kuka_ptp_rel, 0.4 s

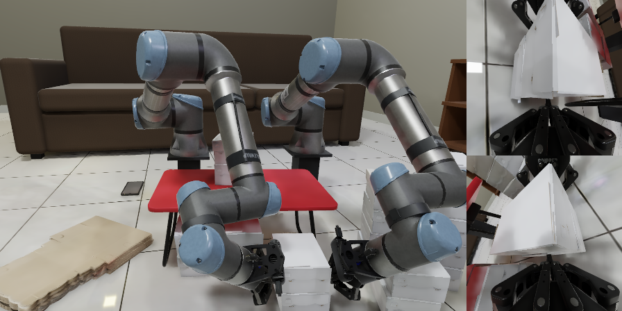R joints -75 -153 -79 -64 133 -70, 593 -42 62, -48 57 -67, 79 -5 -61, 0. L joints -85 -153 -68 -89 74 97, 603 96 66, -59 -34 -74, -79 4 61, 1. Camera 1203 -216 569, -95 12 -28, 12 99 1

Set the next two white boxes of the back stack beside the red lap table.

R: PTP_REL {A1 0.15, A2 0.08, A3 -0.87, A4 0.91, A5 0.07, A6 0.19}
R: GRIP(0.0)
L: PTP_REL {A1 0.08, A2 0.32, A3 -1.22, A4 0.88, A5 0.05, A6 0.06}
L: GRIP(0.4)
